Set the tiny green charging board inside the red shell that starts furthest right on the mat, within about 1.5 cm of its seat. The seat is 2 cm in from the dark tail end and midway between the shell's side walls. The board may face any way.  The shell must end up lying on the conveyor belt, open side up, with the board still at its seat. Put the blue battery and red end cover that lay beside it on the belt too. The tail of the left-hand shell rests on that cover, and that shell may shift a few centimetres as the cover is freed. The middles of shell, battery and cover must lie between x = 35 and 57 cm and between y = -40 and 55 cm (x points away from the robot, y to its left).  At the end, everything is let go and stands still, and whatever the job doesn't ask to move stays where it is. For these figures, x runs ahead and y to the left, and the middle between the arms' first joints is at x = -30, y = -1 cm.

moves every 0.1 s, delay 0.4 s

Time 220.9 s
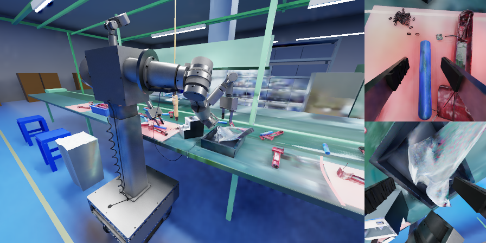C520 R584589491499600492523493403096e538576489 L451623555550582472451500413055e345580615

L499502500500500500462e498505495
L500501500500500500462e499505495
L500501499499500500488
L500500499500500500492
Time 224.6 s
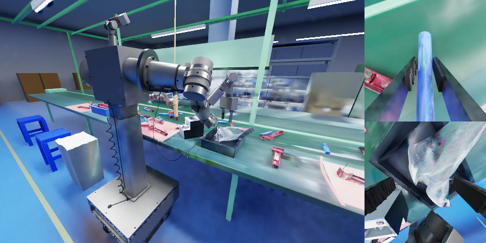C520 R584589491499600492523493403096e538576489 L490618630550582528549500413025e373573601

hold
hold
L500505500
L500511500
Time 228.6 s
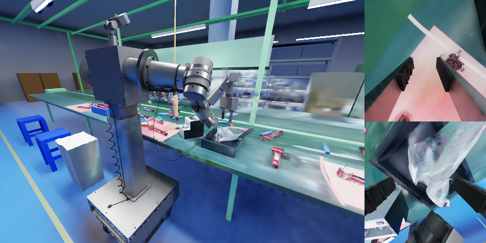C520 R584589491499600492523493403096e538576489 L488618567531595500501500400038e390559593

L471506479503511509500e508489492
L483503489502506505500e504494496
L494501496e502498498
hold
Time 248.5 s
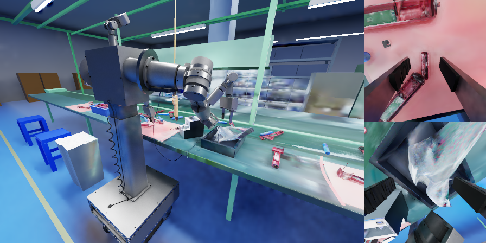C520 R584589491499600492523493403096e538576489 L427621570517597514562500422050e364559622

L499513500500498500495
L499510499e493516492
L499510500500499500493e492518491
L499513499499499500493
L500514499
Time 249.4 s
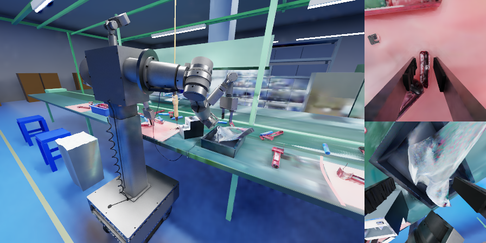C520 R584589491499600492523493403096e538576489 L427629570518597514564500423028e360567618

L504496496
L508492494
L507494496e504506492
L504492498e501507493
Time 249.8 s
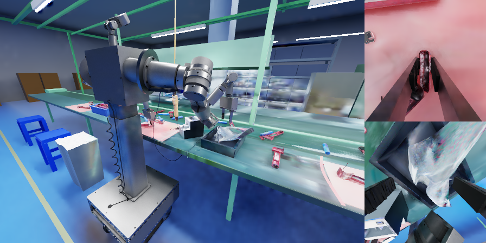C520 R584589491499600492523493403096e538576489 L427631570517597514564500423018e359570616

L502488497
L502486498
L502487499
L502487499e503503495
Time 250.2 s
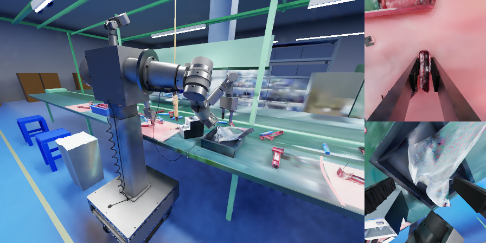C520 R584589491499600492523493403096e538576489 L429628569517597515564501423018e362570614

L502486498e503505493
L502487497
L502491499
L501496500
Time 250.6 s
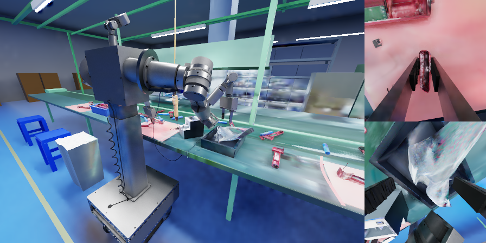C520 R584589491499600492523493403096e538576489 L430623568517597515564501423018e364569613

L501499500e498504497
L500500500e498504497
hold
hold
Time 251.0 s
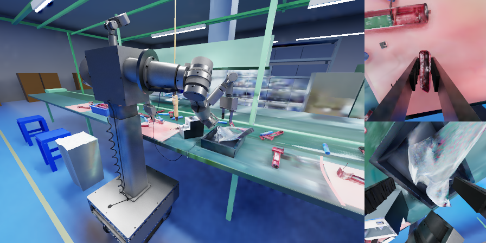C520 R584589491499600492523493403096e538576489 L430618567517597515564501423018e366570611

hold
L502500505e498500502
L508501519500498500500e494500506
L513502539500496500500e489499510
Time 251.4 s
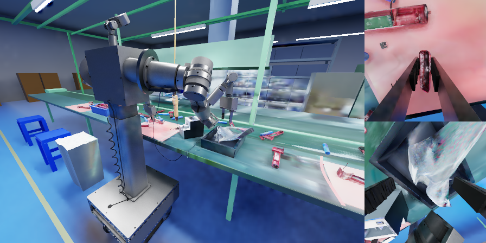C520 R584589491499600492523493403096e538576489 L430618567517597515564500423018e365571611

L515502559500494500500e484498515
L514502577501493500500e480496518
L509501593501492501500e477495520
L500501605500491501500e474495521
L490501612500490500500e471494521
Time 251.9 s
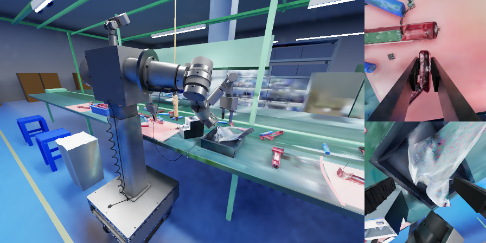C520 R584589491499600492523493403096e538576489 L434619580516597515567500426018e362570614

L477500614500490500500e470494520
L465500612500491500500e469494518
L455501605500491500500e470494516
L449502593500491500500e472494514
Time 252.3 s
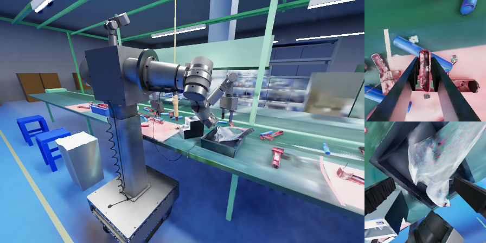C520 R584589491499600492523493403096e538576489 L438619616514597517574501433018e353569622

L449501578500493499500e474495512
L453501562500495499500e478496509
L462502543499496500500e484497506
L478502523e491498503
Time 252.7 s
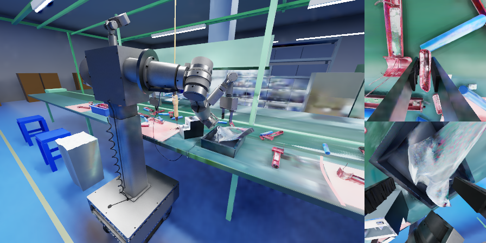C520 R584589491499600492523493403096e538576489 L421620670511597519584501445018e339565630

L492501508e496500501
L498500501
hold
hold
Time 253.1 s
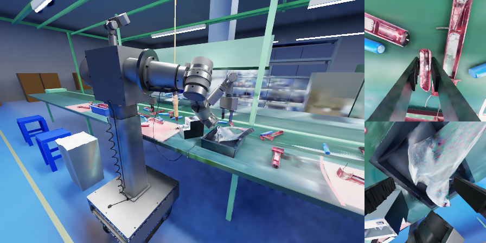C520 R584589491499600492523493403096e538576489 L404621693511597520587500451018e331564634

hold
L500506500
L500512500
L500514499
L500514499
L500513500
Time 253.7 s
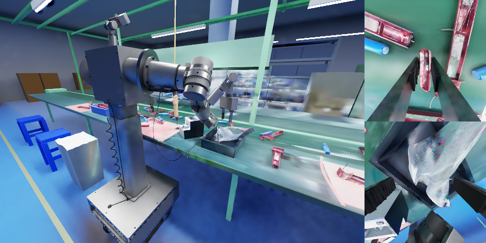C520 R584589491499600492523493403096e538576489 L402621695511598519588500452018e330563634

L500513500
L499514499
L499509499
L500504500
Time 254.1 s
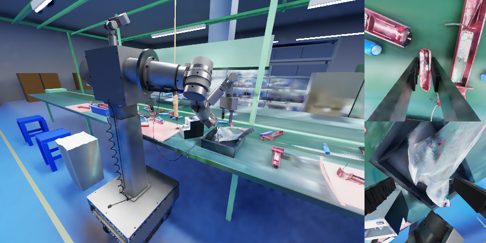C520 R584589491499600492523493403096e538576489 L402627695511597520588500452018e330565633

L500501500500500500516
L500500500500500500516
L500494500
L500488500
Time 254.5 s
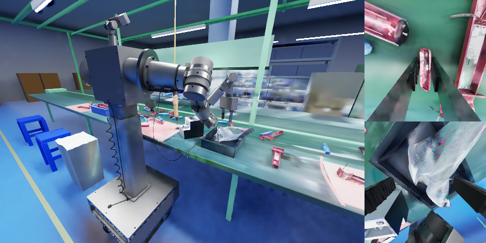C520 R584589491499600492523493403096e538576489 L402631695511598519588500452018e330567632

L501486501
L501486500
L500486500
L500491501
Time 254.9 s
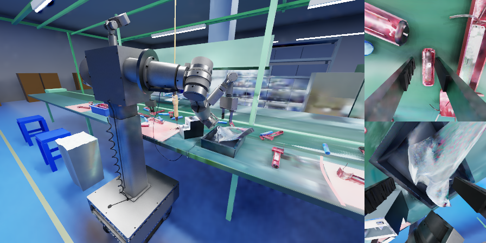C520 R584589491499600492523493403096e538576489 L402630695510598519588500452034e330566632

L500491501500499499530
L500487500500500500530
L501486500500500500506
L501486500
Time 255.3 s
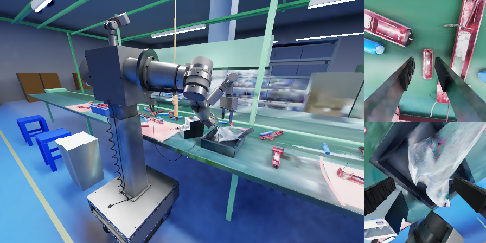C520 R584589491499600492523493403096e538576489 L402625695510598519588500452034e330565633

L500487500
L500487501
L500490501
L501496500
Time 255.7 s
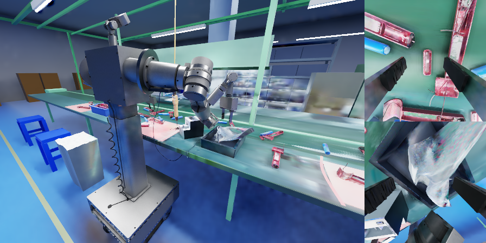C520 R584589491499600492523493403096e538576489 L402619695511598519588500452064e330563635

hold
hold
hold
hold
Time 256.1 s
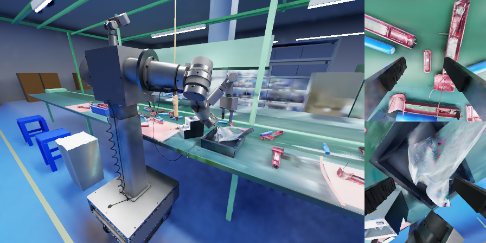C520 R584589491499600492523493403096e538576489 L402614695511598519588500452064e330561636

hold
hold
hold
hold
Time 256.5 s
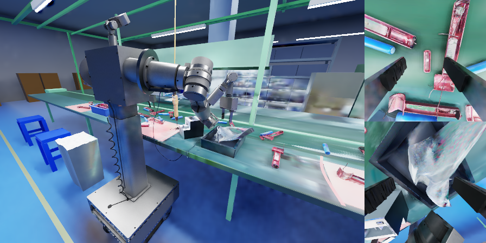C520 R584589491499600492523493403096e538576489 L402614695511598519588500452064e330561636

hold
hold
hold
hold
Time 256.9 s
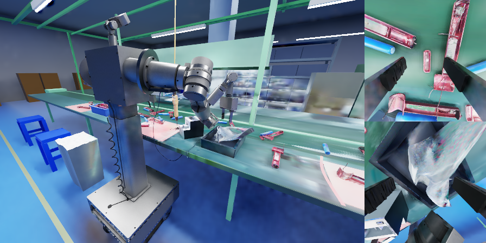C520 R584589491499600492523493403096e538576489 L402614695511598519588500452064e330561636

hold
hold
hold
hold
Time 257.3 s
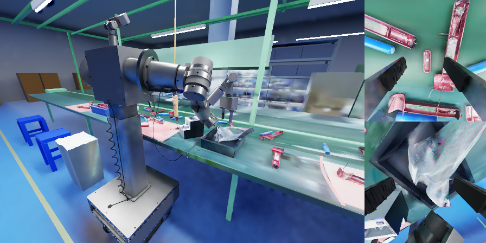C520 R584589491499600492523493403096e538576489 L402614695511598519588500452064e330561636

done
